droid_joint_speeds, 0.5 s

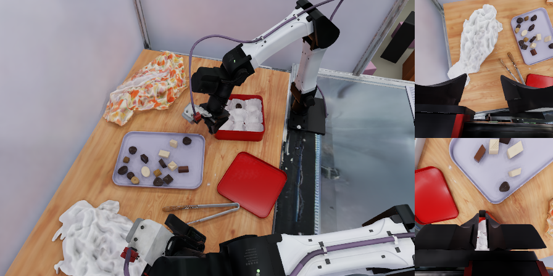R joints 33 98 71 -37 -13 -22, 305 -74 99, 24 43 -87, 85 -52 -2, 16. L joints 22 66 65 -44 23 22, 301 367 232, 75 -12 -64, -16 -99 0, 86. Camera 192 428 817, 14 -54 -83, -97 -24 -1

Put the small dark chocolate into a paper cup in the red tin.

[-0.08, -0.25, -0.54, 0.32, 0.10, 0.19, 0.90, 0.00, 0.00, 0.00, 0.00, 0.00, 0.00, 0.00]
